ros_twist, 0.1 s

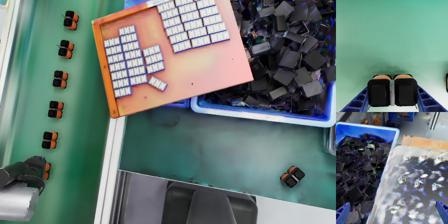R 442 -321 329, 80 22 -56, 26 -97 -2, 103. L 107 535 27, 0 43 -90, 100 0 -1, 55. Camera 300 38 700, 7 18 -98, 14 -98 -17

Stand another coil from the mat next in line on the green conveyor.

right_twist: {linear: {x: 0.000, y: 0.000, z: 0.000}, angular: {x: 0.00, y: 0.00, z: 0.00}}
right_gripper: {position: 0.103}
left_twist: {linear: {x: 0.000, y: -0.001, z: -0.011}, angular: {x: 0.00, y: 0.00, z: 0.00}}
left_gripper: {position: 0.046}
